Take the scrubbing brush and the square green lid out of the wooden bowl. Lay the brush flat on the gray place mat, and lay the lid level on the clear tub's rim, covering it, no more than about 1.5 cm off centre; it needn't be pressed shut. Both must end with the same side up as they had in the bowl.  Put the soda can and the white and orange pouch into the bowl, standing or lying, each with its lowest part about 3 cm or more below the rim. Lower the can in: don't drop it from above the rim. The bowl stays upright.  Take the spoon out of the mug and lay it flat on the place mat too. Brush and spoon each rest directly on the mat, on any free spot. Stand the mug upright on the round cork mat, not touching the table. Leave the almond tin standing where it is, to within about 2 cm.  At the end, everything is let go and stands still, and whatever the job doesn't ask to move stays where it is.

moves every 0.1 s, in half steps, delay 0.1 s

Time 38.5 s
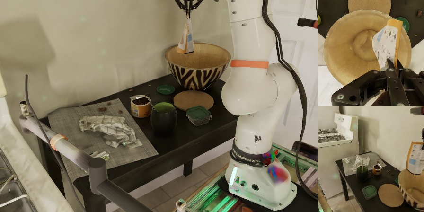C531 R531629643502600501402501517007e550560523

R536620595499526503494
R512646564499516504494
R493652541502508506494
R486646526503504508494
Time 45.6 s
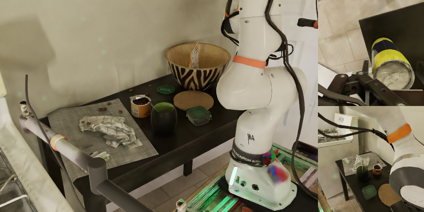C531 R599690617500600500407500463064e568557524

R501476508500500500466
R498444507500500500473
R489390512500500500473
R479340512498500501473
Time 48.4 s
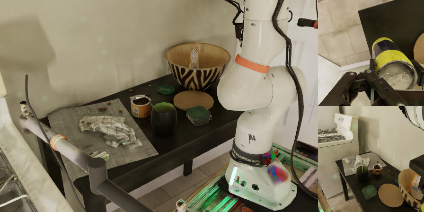C531 R593655622500600499407500463058e570550511

hold
R489480512503492501490
R478458521503486501490
R441438549503462501490
R408426571500442500490
R380438592498424501490
R369462608497414499490
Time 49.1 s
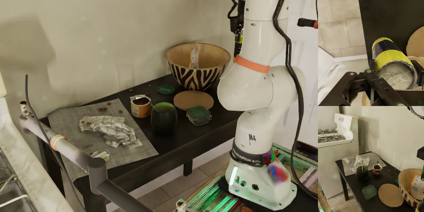C531 R582646629500600501417501444058e568551513

R366496618497410499490
R366522624496410501490
R383558612496420501490
R400582601495432504490
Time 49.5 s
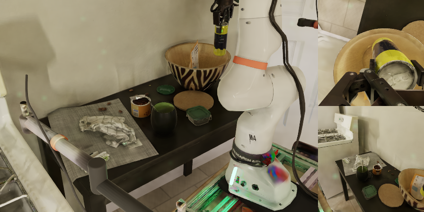C531 R564645642502600501445502416058e562556522

R436612571495454504490
R466630548498472505490
R489634534500486506490
R496630525501492508490
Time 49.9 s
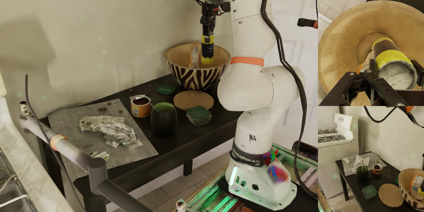C531 R554664651504600499466500406058e557567534

R497614516501494510490
R496600512503496509490
R494576508503498509490
R492558507503498509490
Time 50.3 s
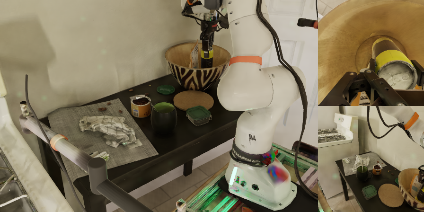C531 R554681652504600499467500406058e556573540

R492538507503498509490
R492526507503498509490
R494516506501498510490
R493508505501498510490
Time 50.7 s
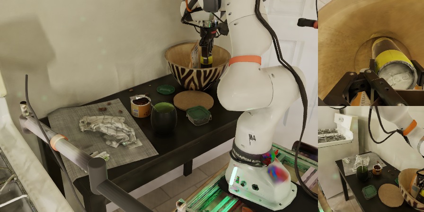C531 R554686652504600499467500406058e555575541

R496506506501498510490
R494504506503498509490
R494504506503498509523
R493504505501498510523
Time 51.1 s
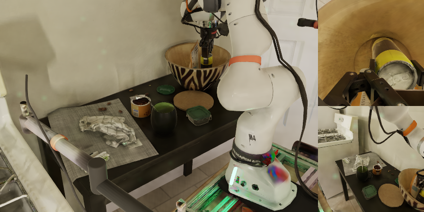C531 R554686652504600499467500405058e556575541

R497504503501498508523
R498504501499498504515
R497502499501500502505
R496502499
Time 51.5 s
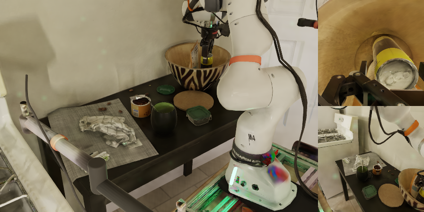C531 R554686653500600500468500405081e557575542

R497502497
R499502496
hold
R501502497
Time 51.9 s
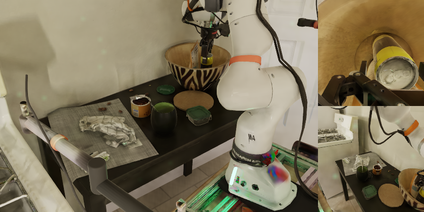C531 R553686653500600500468500405081e557575541

R501502497
R501502497
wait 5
R499472498
R499444498
R491408480499498503500
R482380460496496508500
R460388419495490515495
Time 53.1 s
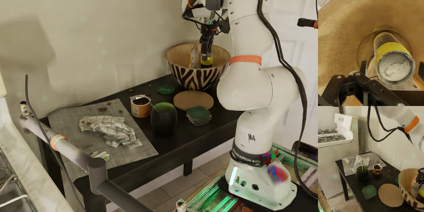C531 R552680653499600502468501405081e557572539

R443406382495486521495
R424440346493480528491
R416466324494476532495
R414482316497476533492
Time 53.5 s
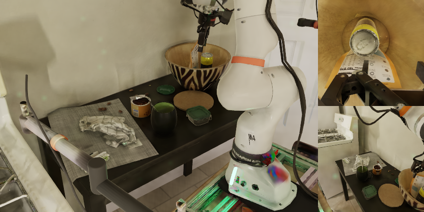C531 R542666638486599499475495403070e560560526

R414490316499476534500
R414492318504476535492
R415490320506476534495
R416490324508478535491
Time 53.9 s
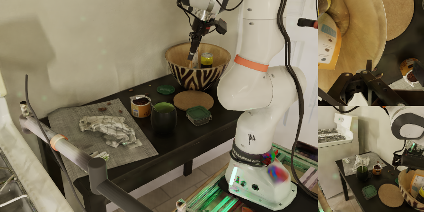C531 R529666616471595495485491402064e562551512

R417488326508478535500
R418490330510478535492
R419494331512478534500
R418502336514480533492
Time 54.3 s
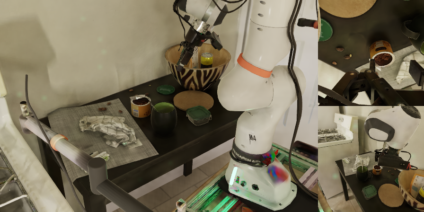C531 R513667588452587493498490400053e566545495

R418508340514480533500
R426514358513482531493
R435516377514484527500
R449512410512488521500
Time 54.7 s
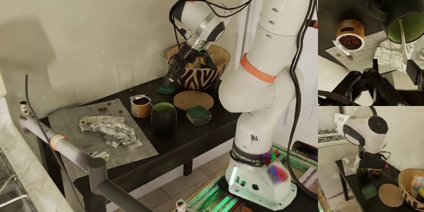C531 R503670567440579491506494400047e568543485

R460506434512490517500
R473496465510492511500
R481488488509494507500
R485484501508496506500
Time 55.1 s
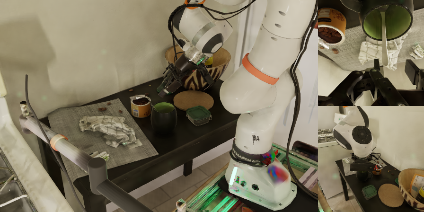C531 R498674555435575491510497401045e569543482

R486482507508496504500
R486482507508496504500
R487486507505498502500
R489490506
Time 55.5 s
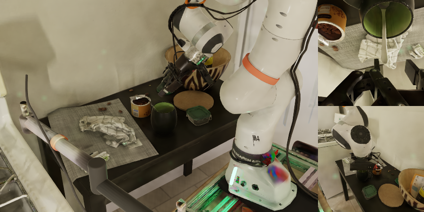C531 R497672556434575492511499401045e570543481

R493494505
R497498503
R497500503
R499502503
